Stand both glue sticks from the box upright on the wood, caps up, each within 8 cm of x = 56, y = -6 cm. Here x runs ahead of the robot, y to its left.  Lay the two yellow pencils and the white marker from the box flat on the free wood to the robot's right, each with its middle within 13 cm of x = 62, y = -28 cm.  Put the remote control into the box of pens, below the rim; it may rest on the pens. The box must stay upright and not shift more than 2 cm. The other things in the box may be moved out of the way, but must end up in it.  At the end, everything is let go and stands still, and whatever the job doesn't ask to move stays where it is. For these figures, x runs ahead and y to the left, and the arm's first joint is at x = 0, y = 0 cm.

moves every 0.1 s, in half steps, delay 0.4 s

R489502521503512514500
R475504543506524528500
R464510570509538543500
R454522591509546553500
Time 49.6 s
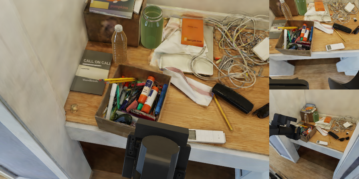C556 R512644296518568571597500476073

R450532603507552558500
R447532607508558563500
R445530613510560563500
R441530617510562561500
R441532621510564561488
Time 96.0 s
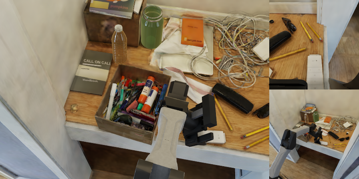C556 R561698334583555494491503400075

R496504498
hold
hold
R500496502
R502496502
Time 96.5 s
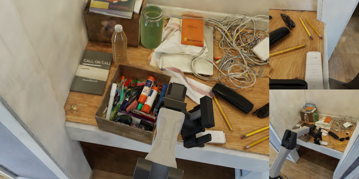C556 R560701334583556493491500400075

R502496502
hold
R500498500500500498460
R500500500500500500460
R500500498500500500460
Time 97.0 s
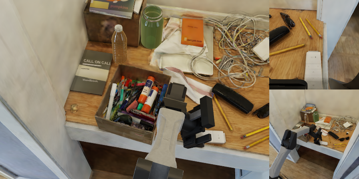C556 R559701334582556493491500400075

R500500498500500500460
R500500498500500498462
R500500498500500498462
R502500498500502500462
R502474502506500498490
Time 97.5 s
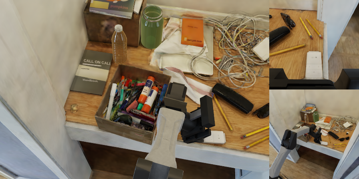C556 R559701334582557493492500400039

R504448506512500497490
R505426510516502495490
R505406512520500493490
R505396516522502493490
R507390516522502493490
R505408514520502493490
R505422512516500495490
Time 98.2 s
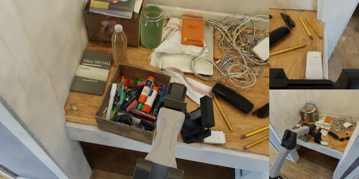C556 R559700334582556493492500400039

R505430510514500495490
R503432510514502495490
R503434510514502495490
R505434510514502495490
R505436510514500495490
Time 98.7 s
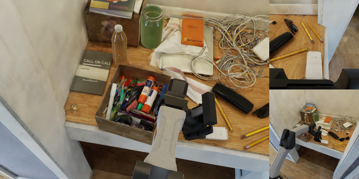C556 R560695335583556495492504400039

R505446510512500495490
R504468506508500496490
R502496504
R502516502
R502520500
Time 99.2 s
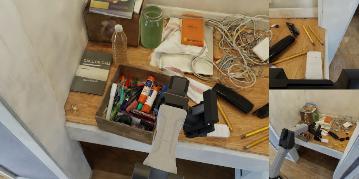C556 R560688336583555497492508401039

R502518500
R502518500
R502518500
R500520498
R500520496
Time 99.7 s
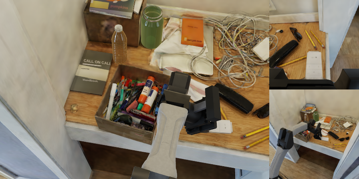C556 R560684336584554499492512401039

R500518496
R500520496
R500520494
R500516494
R500512496
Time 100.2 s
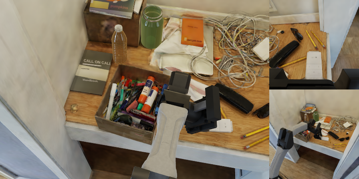C556 R560683337584554500492513401039

R500506496
R500504496
R500502496
R500502496
hold
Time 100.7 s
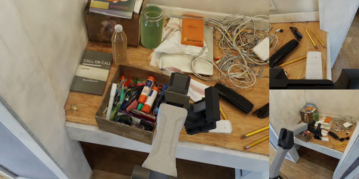C556 R560685337584554500492512401039

hold
hold
R485466511504492502490
R468432524510482505490
R442394539514464507490
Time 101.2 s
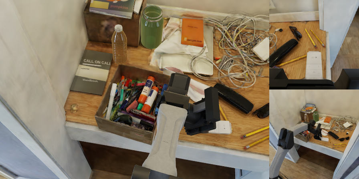C556 R560686337584554499492511401039

R417356553521448511490
R400326564525434510490
R396310570532428508490
R396332564526424506490
R397364554518422503490
R399402546510420501490
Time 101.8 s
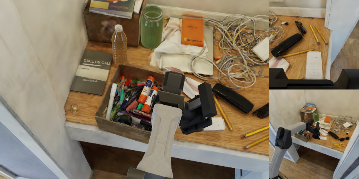C556 R553681339581558509506507400039

R397424542506418498490
R397436542504418494490
R397436544506418492490
R395444548511416491490
R395450548511416489490
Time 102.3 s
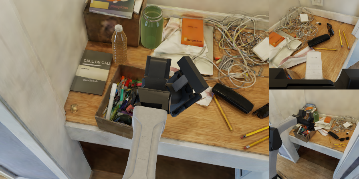C556 R536661348568558545546514413039

R393466550511416487490
R393476552511418487490
R388496555513418487490
R384516557511418489490
R394540556511426491490
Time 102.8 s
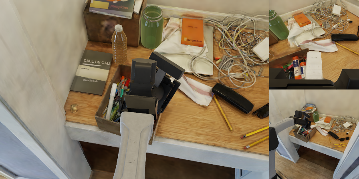C556 R519665354543561566581506442039

R407562553506436492490
R437566542504454496490
R462556536506470498490
R480530531510480501490
R488510529512486503490
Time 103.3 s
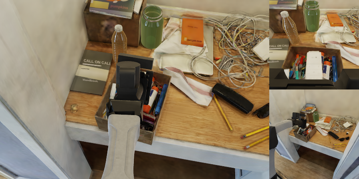C556 R502671362516558580598499481039

R490498527512490505490
R489500523510492505490
R489502519508492504490
R489504515506492504490
R489504511504492504490
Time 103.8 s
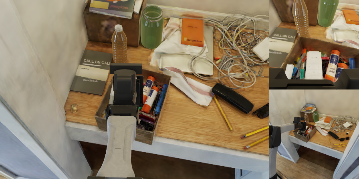C556 R497684366507559580600496495039

R488504507502492506490
R488504505500492506490
R488504505500492506490
R490502503500494504490
R492502504500494504490
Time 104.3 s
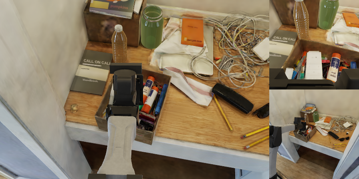C556 R497684368506556582600496495039

R496502502
hold
hold
hold
hold
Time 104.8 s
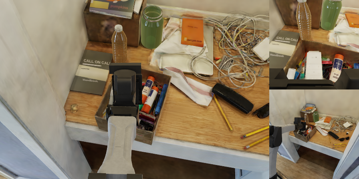C556 R495684369503556583600498498039

R502502496
R502502496
R502502496498502498518
R502502496498502498518
R502502496498502500518
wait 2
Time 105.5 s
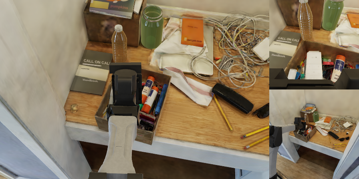C556 R495684369501555583600499499039

R498492504
R498490504
R500448506512502501500
R500406508518502499500
R497372482521504513500
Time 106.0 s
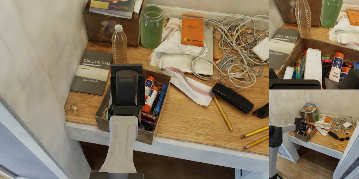C556 R496686368502558582600498499057

R495338456524508530500
R461360452520512539490
R426410460511514545490
R427482476500512538488
R435542478488508531493
R455550481487504521485
R477546485489504513495
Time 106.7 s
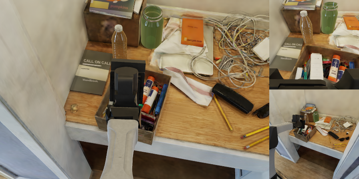C556 R494670364500551586599509495046

R489546485489504509495
R491544485490502507505
R495536488492502506500
R495530490494502504500
R497526490494500504500
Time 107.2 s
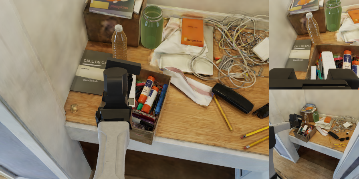C556 R484671362495552585597523491024

R497524490494500504500
R497524490494500502500
R497522490
R497520490
R496516492
R496510496
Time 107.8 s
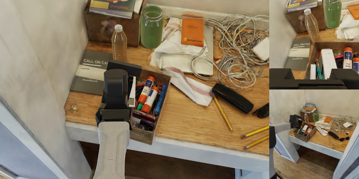C556 R484673362495554584597524490026

R498502498
hold
hold
hold
R490512497498498502500
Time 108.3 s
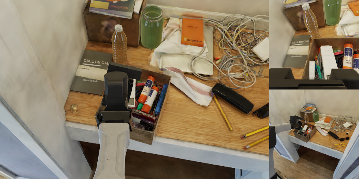C556 R484676361495556583596524489026

R486524495496498502500
R486524497
R486526499496498500500
R490520501498498500500
R494514502
R496514502498498500500
R496514504
R496510506
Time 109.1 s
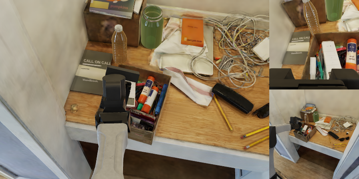C556 R482680360494559581596524490026

R494508506500498500500
R494506506
R494502508
R496498508
R498494508
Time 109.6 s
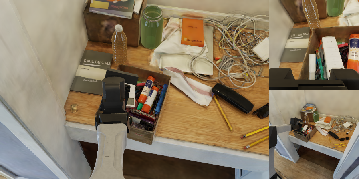C556 R481684359493561579596524489026

R500492508
R500492508
R500492508
R500492508
R500492508
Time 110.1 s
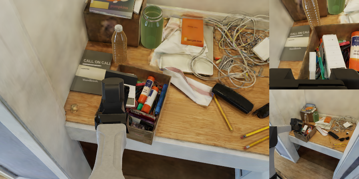C556 R481686359493562578596524490026

R500492508
R500492508
R500492508
R500492506
R500492504
R500492504
R500494504
R500494502
R500494502
R500494502
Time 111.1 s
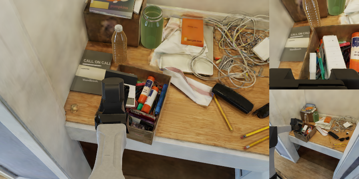C556 R481685359493561579596524490026

R500494502
R500494502
R500494502
R500494502
R500494502
R500494502500500500475
R500494502500500500475
R500498500500500500488
R502508494498500500490
R502510494496500500490
R502510494496500500490
R502472494504500500490
R502436494512502501490
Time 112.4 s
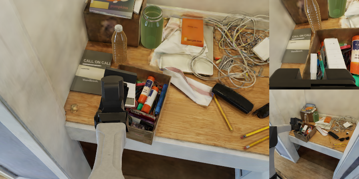C556 R480683361492560580596525491011

R502402496518502499490
R502368496524502499490
R504364496526502500490
R504376494524502499490
R504414494516502499490
R502446494510502501490
R502462494506502500490
R504462494506502498490
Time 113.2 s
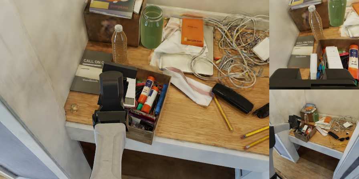C556 R480672361492553584596526493011

R504462494506502498490
R504462494506502500490
R502464494506502500490
R502468494
R502482496
hold
R502514498
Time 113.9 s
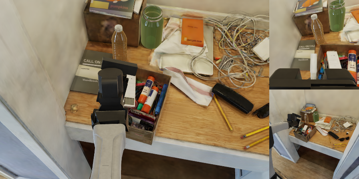C556 R480666361492550586596526494011

R502516498
R502516498
R502514498
R500514500
R502514500
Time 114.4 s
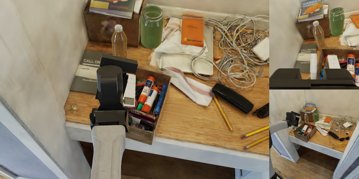C556 R480661361492547588596526495011

R502512500
R502512500
R502512500
R538492496499498490490
R575472492499496480490
R619466487494492466490
R657456485493488453490
R671458484489480449490
R664476480483472447490
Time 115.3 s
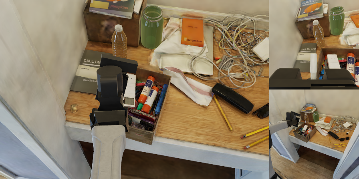C556 R481662360493548587597525494011

R650514477473466450490
R642554474465462454490
R636586470458460459490
R636598466456458463490
R632596466460456466490
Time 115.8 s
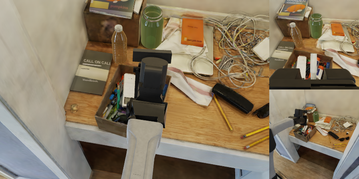C556 R514655357505554584600499495011

R630590468466456468490
R622594467470454472490
R618598467471454474490
R604600468475458478490
R590598469477460481490
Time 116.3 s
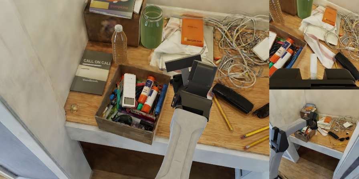C556 R544669352507571570596477514011

R563584478485466487490
R545568489491470489490
R524550499496476494490
R513536509502482494490
R507526514506486496490
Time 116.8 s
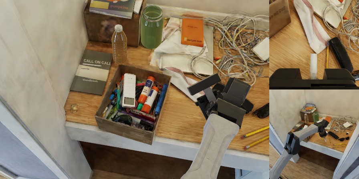C556 R568688344505582557588469536011

R507524514506490498490
R507524512506492498490
R507520514508492498490
R507522512508492498490
R505516512506494498490
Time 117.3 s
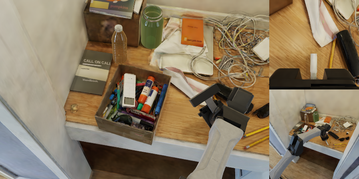C556 R571697341503585552584469545011

R507506514508494498490
R509500517508494496490
R509500517508494498490
R509502513508494498490
R508502508506496498490
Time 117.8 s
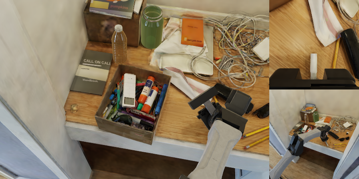C556 R571700341502585552583470546011

R508504504
R502508498
R496512496
R494512494
R496508496
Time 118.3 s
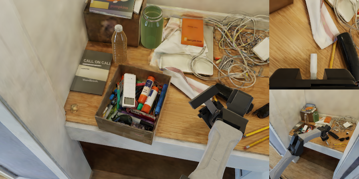C556 R572699343502583556582466547011

R496504498
R496504498
R496504498
R496504498
hold
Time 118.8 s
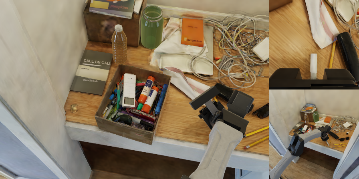C556 R572700343502583556582466547011

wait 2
R498500498498500502518
R500500498498500502518
R498500498498500502518
hold
R500492502
R502494502
R502492502
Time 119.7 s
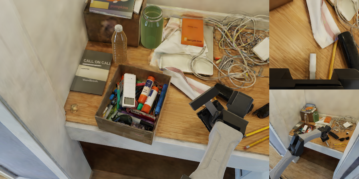C556 R572701343501583556582467547030

R500494502
R504454506508500494500
R507412512515502491500
R481372523522512495500
R454332531530524502500
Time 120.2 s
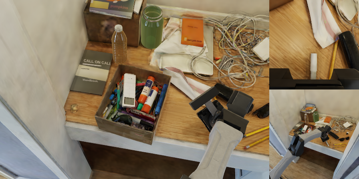C556 R572701343501584555582468548029

R422306537537536512500
R397302548541540516500
R381326549543542523500
R377356543540544528500
R376384533536546532500
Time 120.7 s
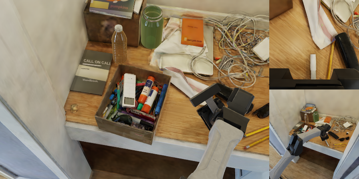C556 R569693343502582557585469542029

R380392529536548534500
R374402529540550536509
R368404530542552537509
R380438529542560539506
R394470530540568538500
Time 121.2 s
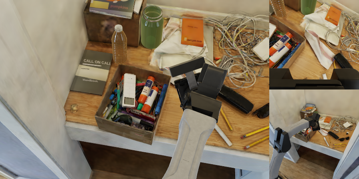C556 R543669352502571571596478519029

R435518520530570536500
R469548512522570531500
R500540508517560521500
R518532507515550515500
R519522509513536509500
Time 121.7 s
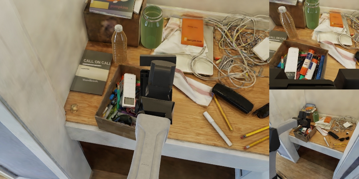C556 R515667356507563577600499491039

R516530505508526504500
R512534501504518502500
R508532498502514502500
R506522498502510500500
R504514498504508500500
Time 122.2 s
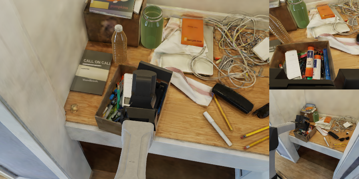C556 R511675357521561576593511465039

R504510498504508500500
R504510498504508500500
R504510498504508500500
R504510498502508498500
R502508498502506498500
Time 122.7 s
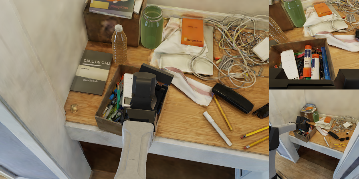C556 R512678357523562575592512462039

hold
hold
hold
R500496500
hold
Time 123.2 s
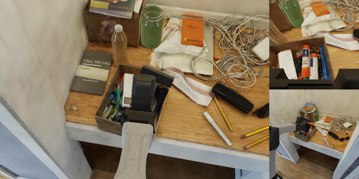C556 R513679356526562575591512459039

hold
hold
hold
hold
hold
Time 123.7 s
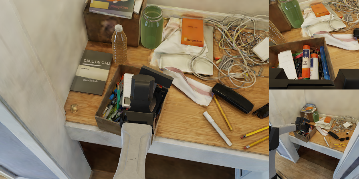C556 R512680356526561575590512459039

R498510498498498502500
R496522498494498502500
R496522498
R496528498494498502500
R494536498492498502500
R494540496492498502500
R494542496490498501500
R492540498492498502500
R492534500492498502500
R492532500494496502500
R492532500494496502500
R494526500494498502500
